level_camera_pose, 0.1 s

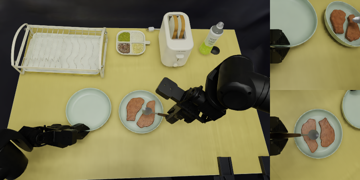R 159 717 196, -18 98 9, 51 2 86, 13. L -188 848 163, 46 83 30, -4 36 -93, 5. Camera 876, 3 92 39, 100 -3 0
R540679299482598509551502586013 L453712291546583530496536407005

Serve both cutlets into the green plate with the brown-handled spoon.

R540680299482598509551502586000 L453712291546583530496536407036
